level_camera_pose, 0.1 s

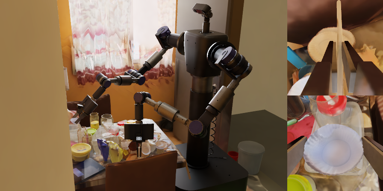R -441 806 1754, -65 70 -30, -42 1 91, 70. L -24 848 1395, 1 93 -36, -100 0 -1, 7. Camera 932, 0 34 94, 100 0 0
R390702689435570470458501591070 L494712599501593464400500499007

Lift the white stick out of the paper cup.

R388704688434569471460500592069 L494710599501593464400500499004
